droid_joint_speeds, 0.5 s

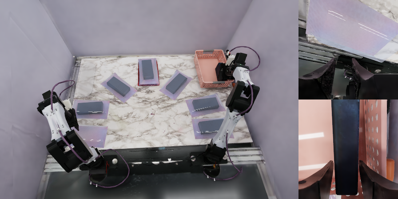R joints -24 131 107 -31 -12 -15, 520 -502 55, 61 -4 -79, -8 -100 -1, 46. L joints 34 77 62 -70 2 14, 159 422 120, 7 3 -100, 35 -94 0, 29. Camera -148 45 959, 49 -3 -87, -4 -100 1

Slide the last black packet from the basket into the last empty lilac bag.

[0.00, 0.01, 0.01, -0.01, 0.00, -0.01, 1.00, 0.00, 0.00, 0.00, 0.00, 0.00, 0.00, 0.65]
